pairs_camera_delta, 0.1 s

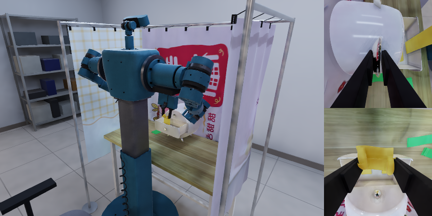R 30 52 1355, -8 94 33, -77 -27 58, 49. L 77 -37 1513, 41 91 -3, -63 26 -73, 12. Camera 750, 0 -94 -34

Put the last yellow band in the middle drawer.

R: position x=+1 y=+6 z=+7 rotation rx=+0.8 ry=+0.4 rz=-1.6 grip=-5 | L: position x=-1 y=-1 z=+3 rotation rx=+0.0 ry=-0.3 rz=+0.0 grip=-5
